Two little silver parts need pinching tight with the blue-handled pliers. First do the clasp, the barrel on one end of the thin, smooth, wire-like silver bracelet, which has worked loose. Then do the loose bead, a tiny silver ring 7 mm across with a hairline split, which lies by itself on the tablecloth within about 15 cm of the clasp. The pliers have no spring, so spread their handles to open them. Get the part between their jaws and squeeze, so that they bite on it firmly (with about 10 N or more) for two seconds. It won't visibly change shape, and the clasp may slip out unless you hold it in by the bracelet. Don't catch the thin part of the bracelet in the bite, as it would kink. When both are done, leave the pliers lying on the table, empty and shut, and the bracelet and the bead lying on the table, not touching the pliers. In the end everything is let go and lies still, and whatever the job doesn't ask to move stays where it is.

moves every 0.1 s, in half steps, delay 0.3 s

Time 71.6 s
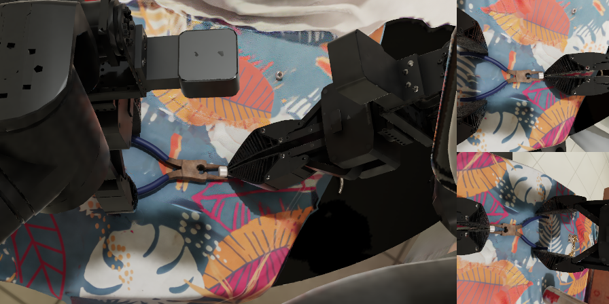C563 R547709342433574495492500600000e613658262 L524711341534594500500500400070e461648269

hold
hold
L500500500500500500518
L500500500500500500518
L502502500500500500514
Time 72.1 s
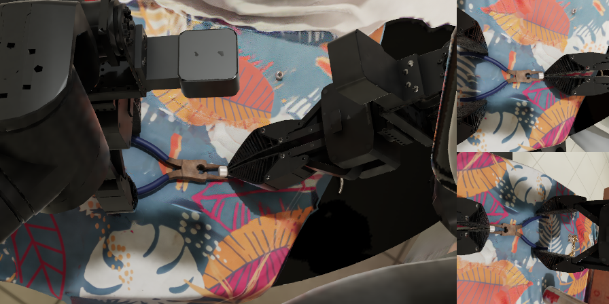C563 R547709342433574495492500600000e613658262 L524711341534594500500500400070e461648269

L504502497500500500506
L504502497
L505502495
L505504495
L503502494
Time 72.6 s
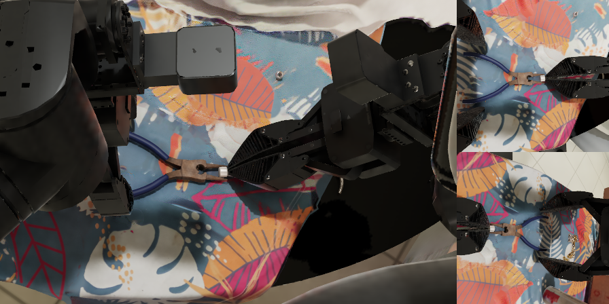C563 R547709342433574495492500600000e613658262 L524711342534594501501500400087e461647269

L494496497
L484490498
L483480490500488500460
L488470480500476500460
L500482468500470500460
